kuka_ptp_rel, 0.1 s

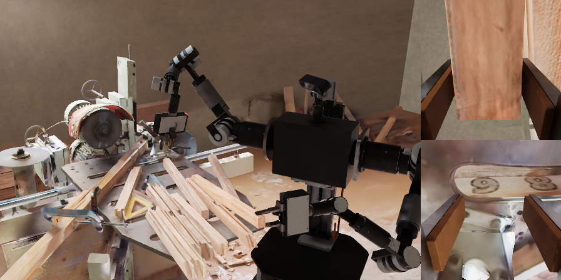R joints 85 50 -68 -106 129 94 -36, 326 -619 70, -1 -24 -97, 89 -45 11, 39. L joints 31 92 -38 -90 -12 42 64, 734 18 74, 72 -69 -2, 6 9 -99, 38. Torso joints 305. Base. Head -35 31. Camera 1922 492 808, -82 -45 -34, -48 88 0

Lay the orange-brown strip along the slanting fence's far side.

R: PTP_REL {A1 -1.20, A2 1.50, A3 0.42, A4 1.63, A5 1.04, A6 -0.48, A7 0.37}
R: GRIP(40.3)
L: PTP_REL {A1 -0.01, A2 0.00, A3 0.01, A4 0.00, A5 -0.03, A6 0.00, A7 -0.08}
L: GRIP(33.5)
